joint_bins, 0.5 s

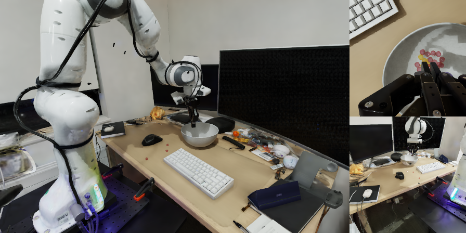R joints -2 13 -11 -127 4 143 29, 543 -123 138, 4 1 -100, 71 70 3, 9. Camera -217 -560 503, 76 56 -34, 58 -81 -4

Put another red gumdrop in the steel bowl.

122 169 131 157 136 139 120 0
